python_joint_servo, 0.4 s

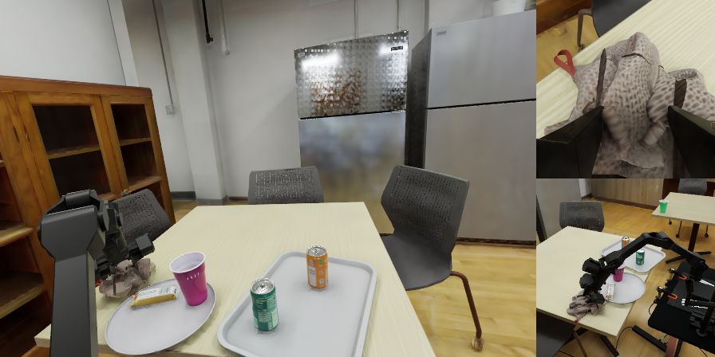R joints 45 145 113 -22 0 -10, 439 433 63, 42 41 -81, 80 -60 11, 48. Camera -96 -251 479, 92 32 -24, 30 -95 -10
arm.servo_j([0.778, 2.528, 1.974, -0.390, -0.003, -0.182])
arm.gripper.move(0.048)

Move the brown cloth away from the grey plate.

arm.servo_j([0.778, 2.461, 1.967, -0.448, -0.002, -0.181])
